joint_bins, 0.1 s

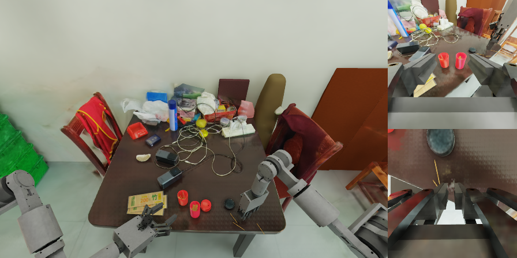R joints 120 -84 -107 -79 23 101 11, 445 -229 51, -1 2 -100, 42 -91 -3, 11. L joints 45 70 41 -109 43 87 -121, 414 104 172, 68 -57 -45, -64 -77 0, 60. Torso joints 88. Base. Camera 105 -1 900, 73 0 -68, -1 -100 0

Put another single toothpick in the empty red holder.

120 133 129 125 128 123 126 43 128 128 128 128 128 128 128 212 128 128 128 127
